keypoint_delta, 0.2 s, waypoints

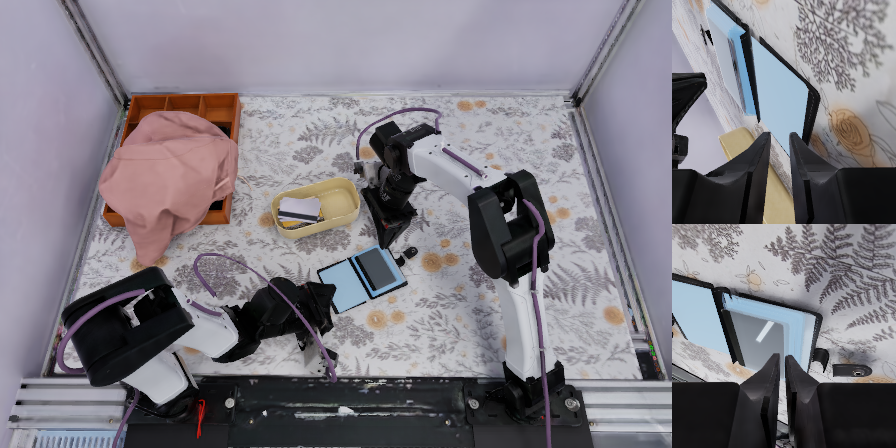R 81 917 486, -31 94 -15, 84 34 41, 5. L -28 939 379, 76 56 35, -49 83 -26, 15. Camera 964, -1 87 50, 100 2 0

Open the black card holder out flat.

R497508504497499494505502498 L508498505505488509499494506
